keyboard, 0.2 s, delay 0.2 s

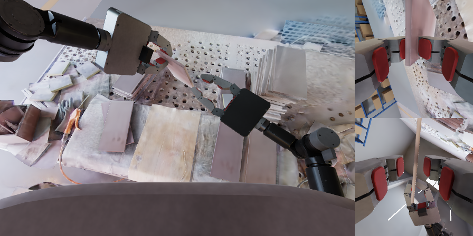R 81 531 439, -75 0 66, -58 47 -67, 46. L -43 439 487, 49 68 55, -45 73 -51, 13. Base. Camera 759, -1 88 47, 100 1 0

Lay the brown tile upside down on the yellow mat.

R> a9 f7 w6 q2 j3 z5 L> d1 x1 B 0 0 -0.1
